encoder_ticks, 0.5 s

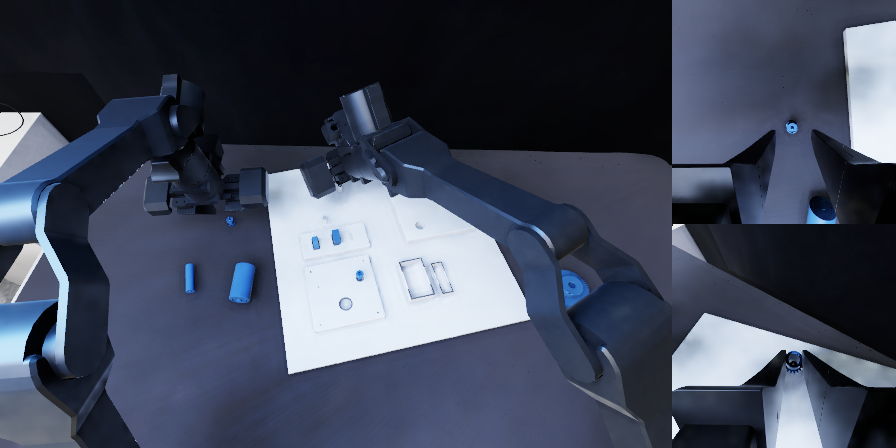R joints 32 143 120 -19 0 0, 555 101 58, 62 40 -67, 53 -85 0, 12. L joints 7 120 95 -54 0 0, 443 305 51, 20 3 -98, 12 -99 0, 32. Camera 118 70 538, 52 6 -85, 5 -100 -4
2412,3678,3409,1835,2047,2052,12,2126,3410,3131,1438,2045,2051,32

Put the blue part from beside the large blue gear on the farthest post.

2411,3683,3406,1842,2049,2054,6,2124,3412,3118,1454,2039,2049,32
